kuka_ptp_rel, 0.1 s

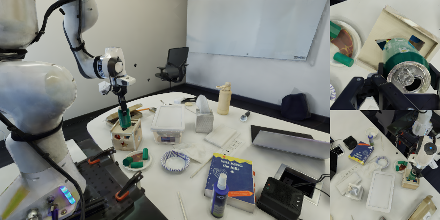R joints 42 17 -6 -138 2 156 56, 401 289 222, -1 0 -100, 39 92 0, 64. Camera -3 -463 626, 63 64 -44, 71 -71 -3

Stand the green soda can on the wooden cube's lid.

PTP_REL {A1 -0.08, A2 0.00, A3 0.04, A4 0.01, A5 -0.02, A6 -0.03, A7 -0.02}
GRIP(24.0)
